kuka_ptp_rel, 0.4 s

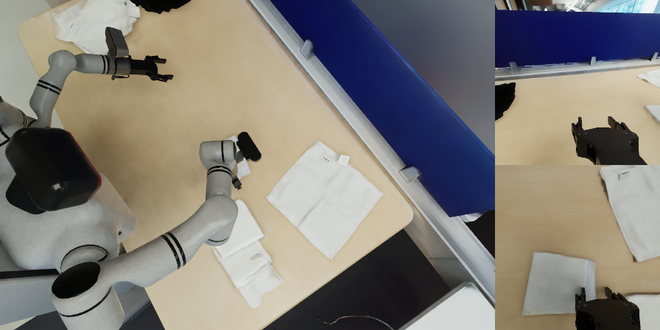R joints 69 103 -150 -52 -106 -64 240, 372 -106 26, 7 -1 -100, -13 -99 0, 50. L joints 2 -120 60 95 126 63 -129, 420 333 141, 78 -20 -59, -26 -96 -2, 64. Camera 235 -344 1069, 19 23 -96, 77 -63 0

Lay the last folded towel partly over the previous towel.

R: PTP_REL {A1 -0.24, A2 0.95, A3 -0.11, A4 1.79, A5 -0.05, A6 0.76, A7 -1.02}
R: GRIP(50.4)
